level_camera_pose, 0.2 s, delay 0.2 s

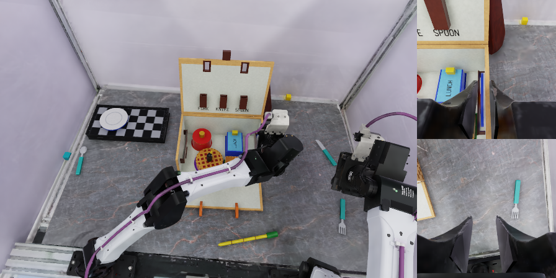R 378 646 294, 17 77 62, 97 -1 -25, 35. L 201 696 491, 7 23 97, 100 -2 -6, 16. Camera 884, 1 83 55, 100 -2 0
R594662323517577562597499475035 L550674373507523597600498494016

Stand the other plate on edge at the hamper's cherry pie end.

L550674373506523597600497495015
